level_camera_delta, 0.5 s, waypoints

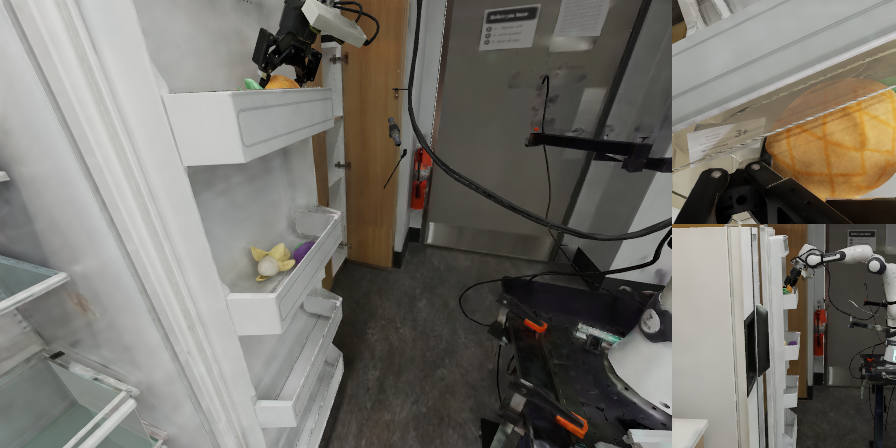R -123 8 647, -45 88 17, -63 -18 -76, 81. Camera 413, -2 45 89, 100 4 0

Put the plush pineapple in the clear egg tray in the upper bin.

R500501499499500500506
